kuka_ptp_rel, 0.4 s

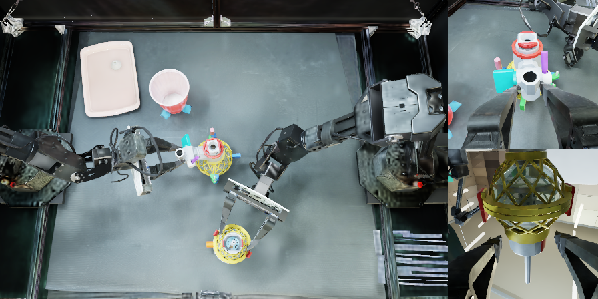R joints -3 24 38 114 77 24, -181 -46 135, -88 48 -1, -48 -88 0, 59. L joints -15 -7 62 -46 -40 26, 3 85 129, 22 -90 -37, -97 -25 3, 20. Camera -207 -15 934, 27 -1 -96, 0 -100 1

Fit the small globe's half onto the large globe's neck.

R: GRIP(59.3)
L: GRIP(0.0)
